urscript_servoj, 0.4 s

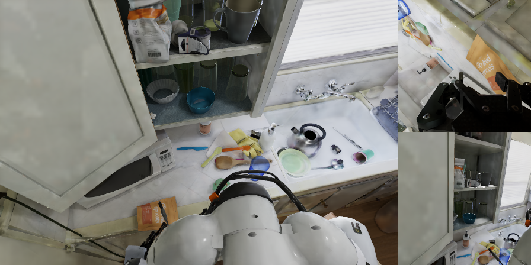R joints 45 41 16 -111 -68 106 99, 409 364 104, 57 -57 -60, 7 75 -66, 68. Camera 171 317 1046, 49 -30 -82, -52 -86 0
servoj([0.7927, 0.7094, 0.2872, -1.9332, -1.1854, 1.8578, 1.7202])
rq_move(58)

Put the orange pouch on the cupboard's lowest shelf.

servoj([0.9309, 1.0390, 0.2562, -1.5981, -1.1611, 1.5728, 1.3749])
rq_move(59)
